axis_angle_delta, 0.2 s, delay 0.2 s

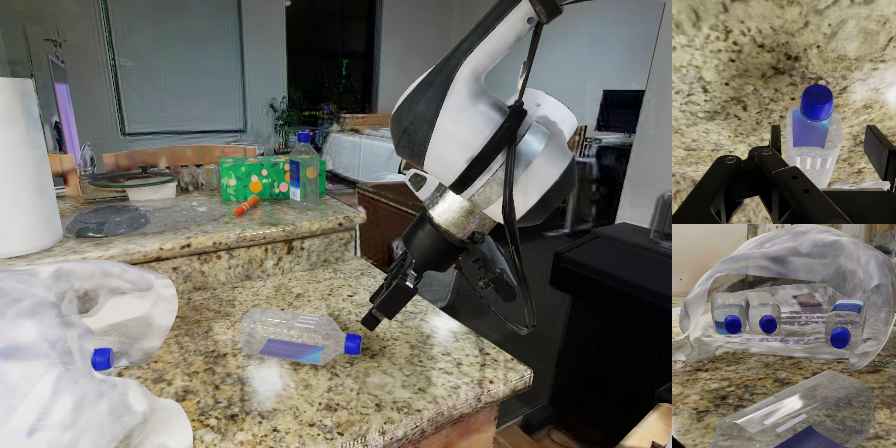R 382 75 90, 42 35 -84, -63 77 1, 60. Camera -10 422 391, 78 -55 -31, -57 -82 2

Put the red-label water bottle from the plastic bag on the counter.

done
